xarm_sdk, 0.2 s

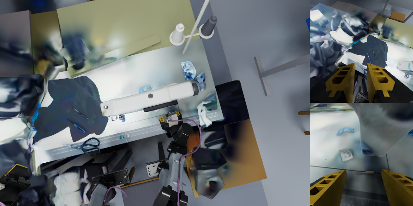R 287 -259 47, 78 9 -62, 11 -99 0, 71. L 240 333 401, 64 30 -70, 43 -90 0, 22. Camera 309 -182 952, 8 -2 -100, -24 -97 0
right.set_servo_cartesian([287.3, -258.6, 46.8, -179.8, -51.9, 6.1])
right.set_gripper_position(648)
left.set_servo_cartesian([240.2, 333.0, 400.6, 179.7, -45.3, 25.7])
left.set_gripper_position(197)

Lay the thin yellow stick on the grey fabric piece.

right.set_servo_cartesian([289.1, -258.8, 40.4, -179.7, -51.5, 5.8])
right.set_gripper_position(655)
left.set_servo_cartesian([240.2, 333.0, 400.6, 179.6, -45.4, 25.6])
left.set_gripper_position(200)
